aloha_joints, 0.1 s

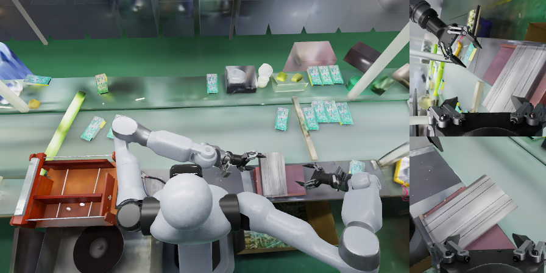R joints -17 -45 -49 99 63 25 -68, 200 -529 168, 46 45 -77, 81 -57 15, 90. L joints 145 78 -113 -120 -18 26 12, 245 -327 224, 5 -89 -46, -26 43 -86, 90. Camera -157 -35 1247, 48 -3 -88, -5 -100 1
[2.526, 1.367, -1.971, -2.086, -0.322, 0.450, 0.214, 1.00, -0.299, -0.787, -0.849, 1.730, 1.097, 0.434, -1.186, 1.00]

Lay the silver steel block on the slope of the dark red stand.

done
